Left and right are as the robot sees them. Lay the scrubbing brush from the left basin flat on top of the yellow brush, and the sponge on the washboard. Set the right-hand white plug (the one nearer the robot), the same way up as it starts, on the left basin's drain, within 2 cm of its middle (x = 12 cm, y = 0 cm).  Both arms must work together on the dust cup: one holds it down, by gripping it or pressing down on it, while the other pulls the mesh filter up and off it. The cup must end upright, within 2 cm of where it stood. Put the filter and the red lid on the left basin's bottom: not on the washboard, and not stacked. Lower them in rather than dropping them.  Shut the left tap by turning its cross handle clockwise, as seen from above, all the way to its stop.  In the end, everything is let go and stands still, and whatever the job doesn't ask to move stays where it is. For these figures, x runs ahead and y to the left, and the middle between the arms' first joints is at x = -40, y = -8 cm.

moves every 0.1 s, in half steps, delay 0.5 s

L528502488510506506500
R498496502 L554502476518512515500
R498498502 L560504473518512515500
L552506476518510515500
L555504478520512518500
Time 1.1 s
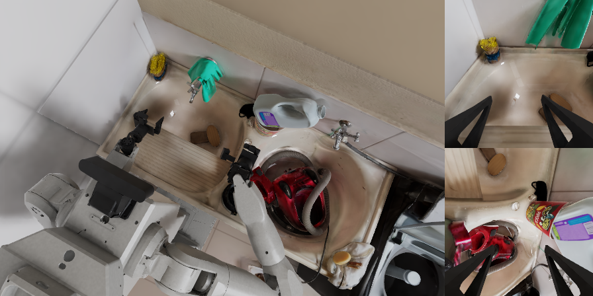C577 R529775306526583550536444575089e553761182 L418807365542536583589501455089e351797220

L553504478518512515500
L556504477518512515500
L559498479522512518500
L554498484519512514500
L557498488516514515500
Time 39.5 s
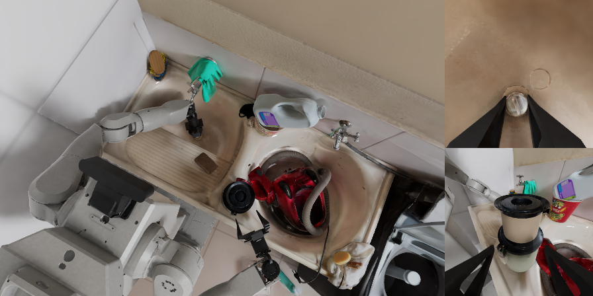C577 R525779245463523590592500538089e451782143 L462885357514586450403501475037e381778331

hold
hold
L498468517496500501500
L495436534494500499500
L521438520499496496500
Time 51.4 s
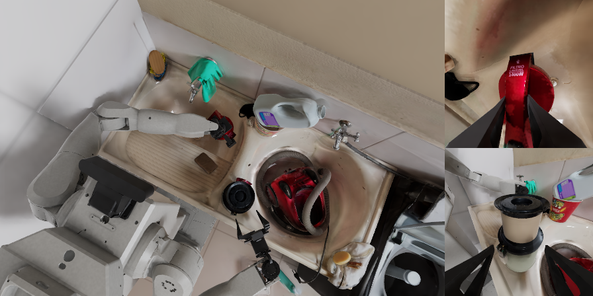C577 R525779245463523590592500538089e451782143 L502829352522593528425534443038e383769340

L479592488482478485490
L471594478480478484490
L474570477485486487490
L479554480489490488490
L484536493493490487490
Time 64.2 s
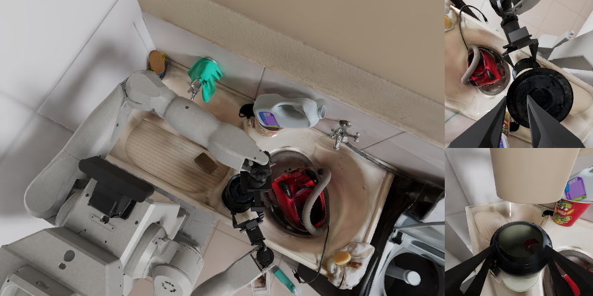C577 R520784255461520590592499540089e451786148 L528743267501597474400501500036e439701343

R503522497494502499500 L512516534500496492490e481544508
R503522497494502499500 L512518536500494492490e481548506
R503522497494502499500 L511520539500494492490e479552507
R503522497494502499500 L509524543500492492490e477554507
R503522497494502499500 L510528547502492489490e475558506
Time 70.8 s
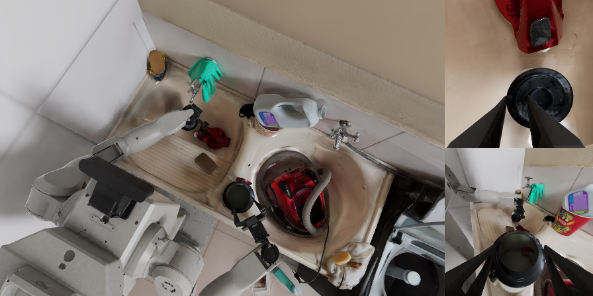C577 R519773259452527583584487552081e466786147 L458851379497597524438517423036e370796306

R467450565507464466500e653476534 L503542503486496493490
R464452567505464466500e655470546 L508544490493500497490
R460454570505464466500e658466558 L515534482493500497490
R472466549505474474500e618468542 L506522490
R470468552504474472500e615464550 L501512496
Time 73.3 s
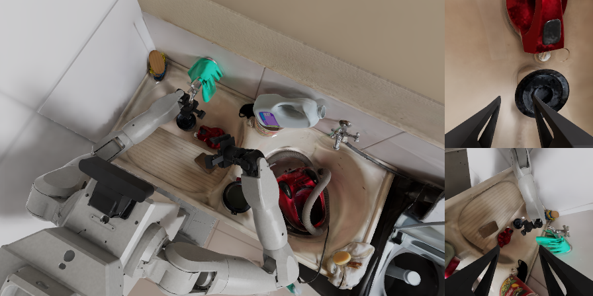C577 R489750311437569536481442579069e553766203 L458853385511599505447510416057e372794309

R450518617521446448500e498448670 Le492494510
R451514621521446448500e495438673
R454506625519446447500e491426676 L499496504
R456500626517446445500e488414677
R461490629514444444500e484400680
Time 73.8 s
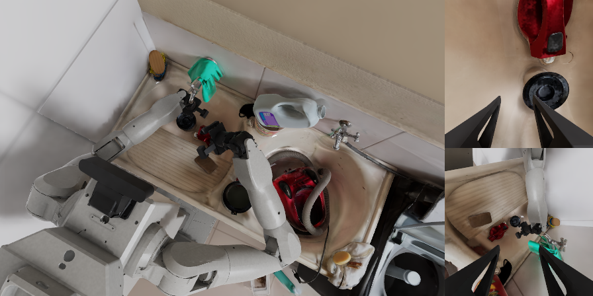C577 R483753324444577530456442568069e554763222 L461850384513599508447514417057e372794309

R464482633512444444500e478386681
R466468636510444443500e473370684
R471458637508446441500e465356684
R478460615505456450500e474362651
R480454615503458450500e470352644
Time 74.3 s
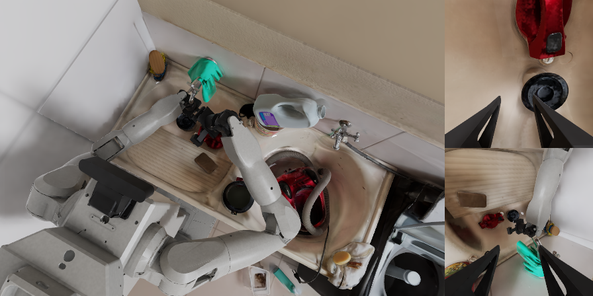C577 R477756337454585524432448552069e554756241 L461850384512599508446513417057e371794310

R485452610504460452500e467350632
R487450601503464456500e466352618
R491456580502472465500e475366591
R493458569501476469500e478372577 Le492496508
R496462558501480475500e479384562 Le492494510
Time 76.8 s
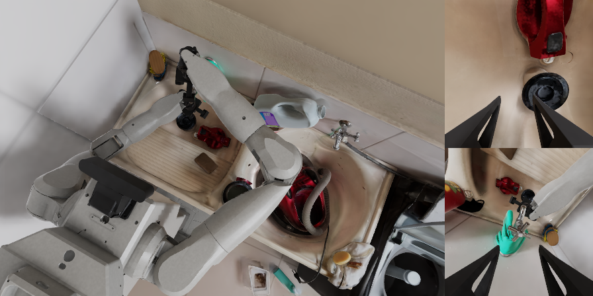C577 R470744374495599513400494506069e544700285 L461850384513599508446513417057e370793312

R499538506
R499540504
R498540500498500500495e498504500
R497530503498498502495e498498502
R499518506
R500508508
R499506504
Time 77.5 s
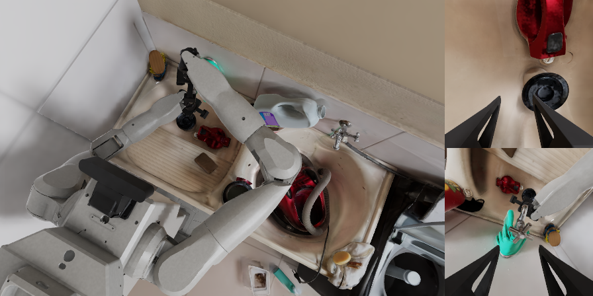C577 R471747375496599514400495507069e544701285 L461850384513599508446513417057e370793312

R497512503
R497514503
R497516503
R496518501
R498512502
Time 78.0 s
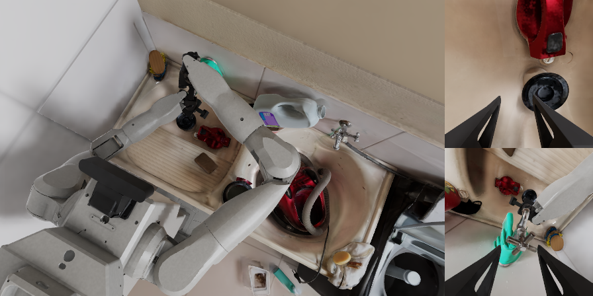C577 R471754375495599513400495506064e543703285 L461850384513599508446513417057e370793312

R498508500500500500494
R500502500500500500494
R498502500500500500488
R498502500500500500488
R498502500500500500488
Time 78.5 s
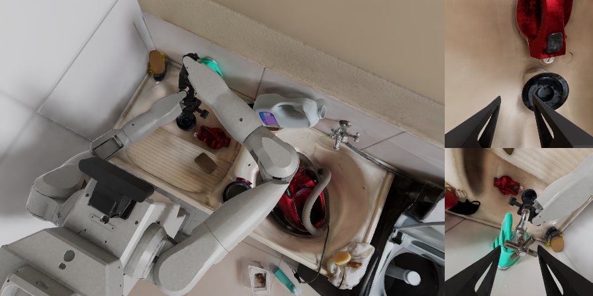C577 R470756376495599513400494506064e543705286 L461850384513599508446513417057e370793312

R500502500500500500488
R502502500500500500488
R502502502500500500488
R502502500500500498488
R502502500500500498488
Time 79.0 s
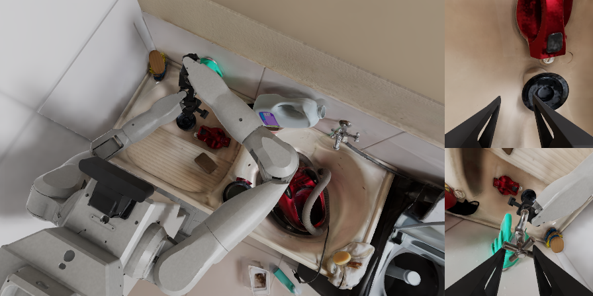C577 R470757376494599513400494506046e543705286 L461850384513599508446513417057e370793312

R504502499500500498494
R504502499500500498494
R502502500498520502494
R502502500499540504504
R502502500495566507500
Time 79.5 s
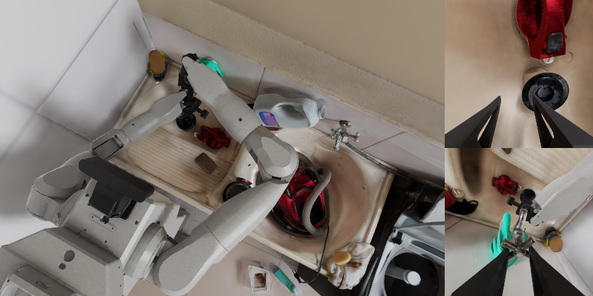C577 R469756376494599513400493506034e543705286 L461850384513599508446513417057e370793312

R500502500495580513500
R500502500495586513500
R500502500497586513500
R498504500497580513500
R498504502498574511500
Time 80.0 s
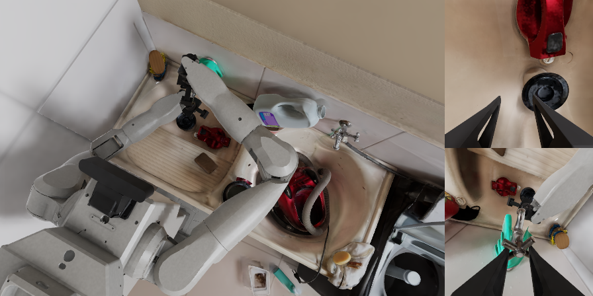C577 R469756376496599514405492531034e542706286 L461850384513599508446513417057e370793312

R500504502498560511504
R500504502500550508500
R501504504499542506500
R500506502499538506500
R501506504499534506500
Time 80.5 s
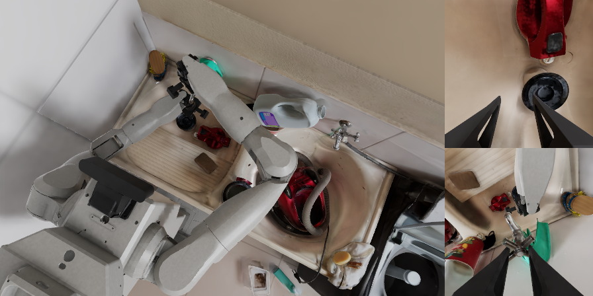C577 R469756375496599513451487586033e542707286 L461850384513599508446513417057e370793312

R501504504499530504500e502492500
R501506504499528504500e502488500
R502504502499526504500
R500500500500500500500
hold
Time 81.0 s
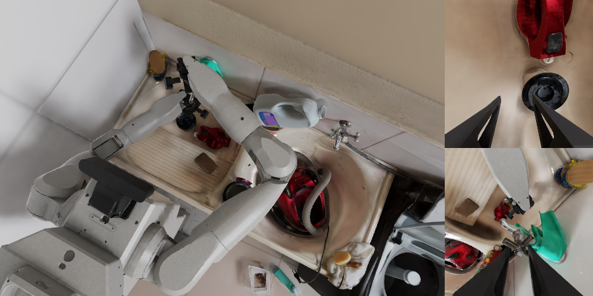C577 R469756375496599513486486598032e542709286 L461850384513599508446513417057e370793312

hold
hold
hold
R500500502500504502523
R500500502500504500523
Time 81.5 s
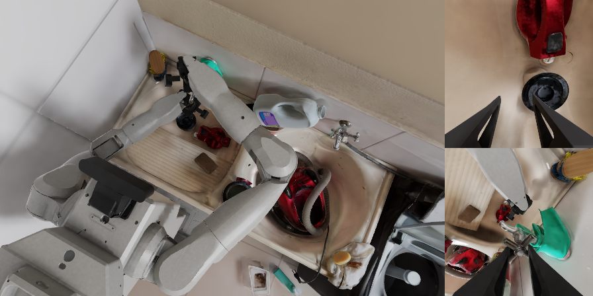C577 R469756375495599513492487599032e542707286 L461850384513599508446513417057e370793312

R501498504502500500515
R499492504
R501492504
R500496502
hold
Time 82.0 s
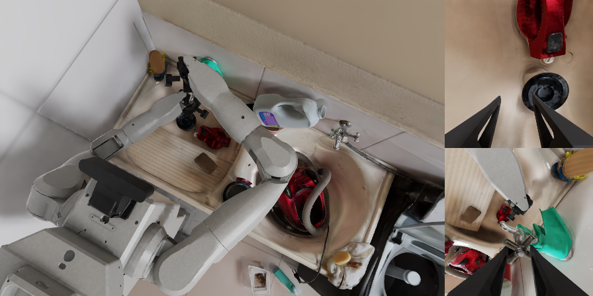C577 R469757375495599511494488599052e542707286 L461850384513599508446513417057e370793312

R502472498
R503444495
R505424493502500500506
R503416493502500500506
R501448496
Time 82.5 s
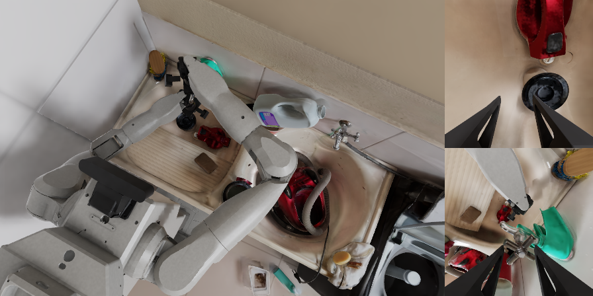C577 R469757375495599512494488599054e542707286 L461850384513599508446513417057e370793312

R502482498e502474498
R500504498e502486498
R502506498
hold
R500496500
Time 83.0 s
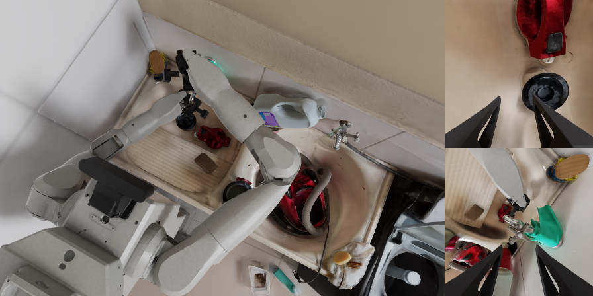C577 R470743374495599513494486599059e543701286 L461850384513599508446513417057e370793312

hold
hold
hold
hold
hold
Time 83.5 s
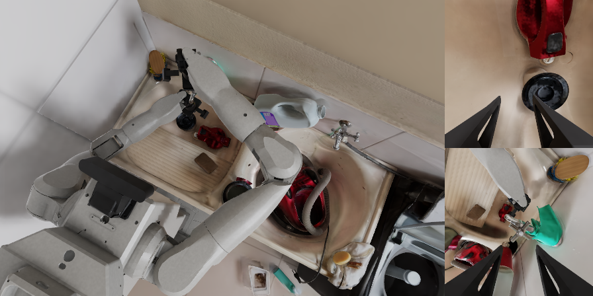C577 R470743374495599512494488599059e543698286 L461850384513599508446513417057e370793312

hold
hold
hold
hold
hold
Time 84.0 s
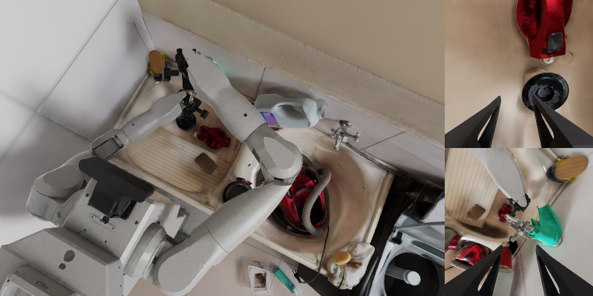C577 R470743374495599512494488599059e543698285 L461850384513599508446513417057e370793312

hold
hold
hold
hold
hold
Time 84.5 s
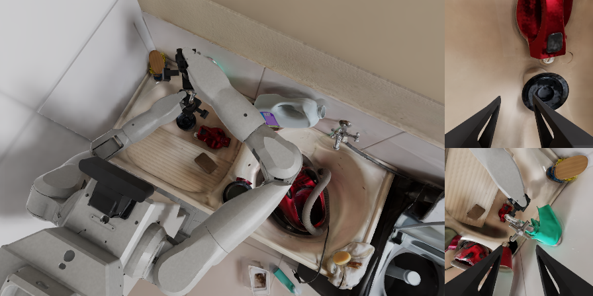C577 R470743374495599512494488599059e543698285 L461850384513599508446513417057e370793312

done
